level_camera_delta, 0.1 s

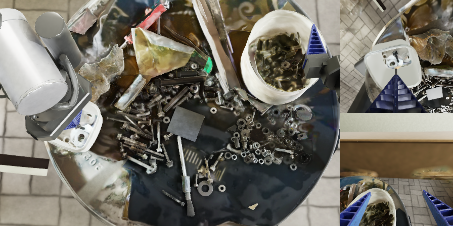R 286 681 327, -6 29 95, 100 0 7, 103. L -170 796 198, 1 100 0, 62 0 78, 3. Camera 879, 0 97 26, 100 0 0

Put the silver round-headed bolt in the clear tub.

L499520499499500500497
